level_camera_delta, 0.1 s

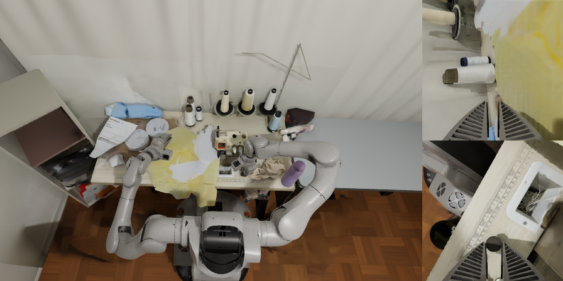R 221 1284 565, 1 100 0, -47 0 88, 22. L -219 1181 750, 31 50 81, -17 87 -47, 15. Camera 1324, 2 85 52, 100 -2 0

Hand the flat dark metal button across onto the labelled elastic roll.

R496488499499501502497 L529495477502508499501
